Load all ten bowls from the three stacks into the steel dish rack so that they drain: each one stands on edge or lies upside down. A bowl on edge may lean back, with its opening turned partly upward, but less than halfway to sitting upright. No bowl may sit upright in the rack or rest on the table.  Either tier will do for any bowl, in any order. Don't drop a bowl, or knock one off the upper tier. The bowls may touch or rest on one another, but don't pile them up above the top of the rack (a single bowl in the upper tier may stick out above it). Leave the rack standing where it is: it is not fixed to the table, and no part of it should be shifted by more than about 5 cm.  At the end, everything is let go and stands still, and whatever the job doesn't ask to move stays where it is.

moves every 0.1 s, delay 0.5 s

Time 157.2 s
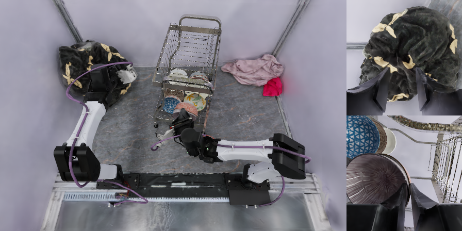C561 R503679359461514591491401511007 L422669405506540592538584461040

R503503501503499488494
R503503499502498490494
R503504499502498490494
R503504499501499491494
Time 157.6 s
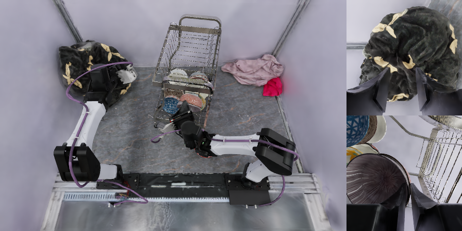C561 R506680369470510595473404502007 L422669405506540592538584461040

R503505499501499491494
R503506499500499493494
R503506499500499495494
R502504499500499497494
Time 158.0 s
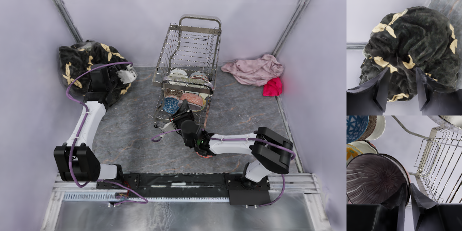C561 R506680370471509595469405500007 L422669405506540592538584461040

hold
R499498500
R499497500
R499497500
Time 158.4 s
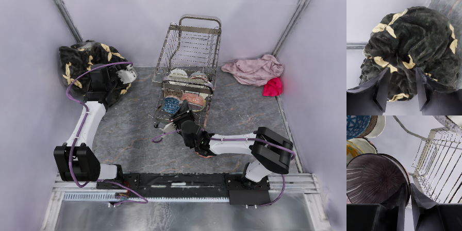C561 R506680370471509595464407498007 L422669405506540592538584461040

R500497500
R501497500
R501497500
R501497500
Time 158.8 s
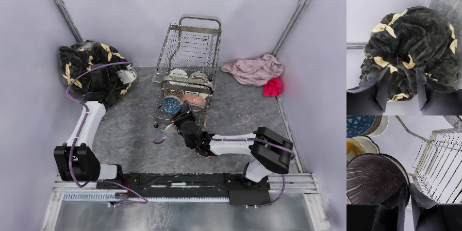C561 R507682370471511595460408499007 L422669405506540592538584461040

R501497500
hold
hold
hold
hold
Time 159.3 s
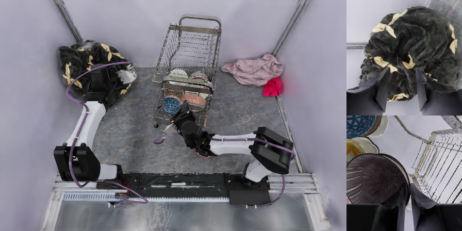C561 R506682370471511595461408498007 L422669405506540592538584461040

R502506498501501502494
R504511496502501504494
R506520493502501503494
R506528492
R503533494502501500494
R500535496503500500494
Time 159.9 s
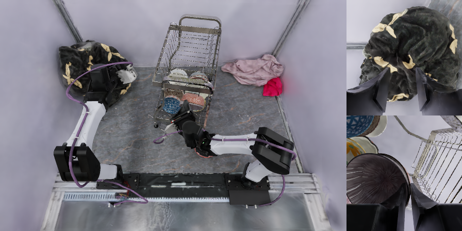C561 R507681370471510595461408498007 L422669405506540592538584461040

R499535501503500498494
R500533505503500497494
R500527507502500497494
R500525508502500497494
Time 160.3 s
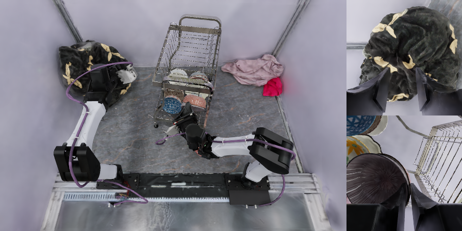C561 R510684369471507595466406496007 L422669405506540592538584461040

R501526507500500497494
R500529505499499497494
R499534501495499495494
R498538497492499494494
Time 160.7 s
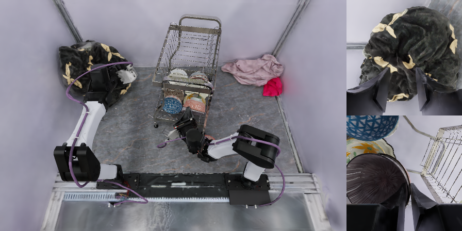C561 R510694369472506596465406495007 L422669405506540592538584461040

R497533495490498495494
R497530494488498495494
R496528494487497495494
R497521494487497496494
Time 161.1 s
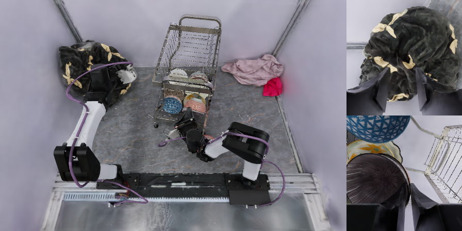C561 R511699371474505596465406495007 L422669405506540592538584461040

R498514495488498498494
R498514495487499498494
R497515494487499497494
R497515494487500497494
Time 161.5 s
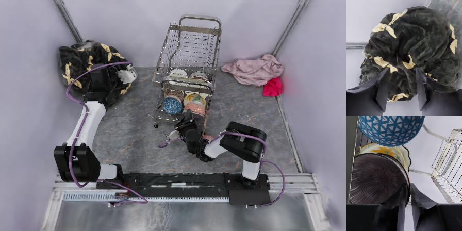C561 R511704371473511596465406501007 L422669405506540592538584461040

R497511494488500498494
R497508495489500499494
R497508495492500498494
R496508495494500498494
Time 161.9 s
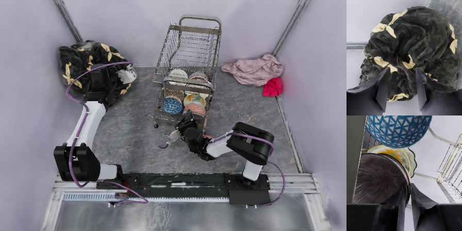C561 R512705371472518594466406507007 L422669405506540592538584461040

R496508495495500497494
R496508495496500497494
R496508495496500497494
R497508495496500497494
